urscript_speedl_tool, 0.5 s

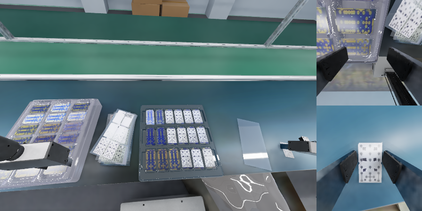R 717 604 175, 6 94 33, 98 0 -18, 46. L -323 494 71, 3 100 0, 99 -3 11, 71. Camera 620, 5 83 56, 100 -7 0

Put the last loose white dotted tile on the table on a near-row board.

speedl(in_tool([0.000, 0.001, 0.001, 0.00, 0.01, 0.00]), a=5) # right
rq_move(144) # right
speedl(in_tool([0.000, 0.000, 0.000, 0.00, 0.00, 0.00]), a=5) # left
rq_move(48) # left
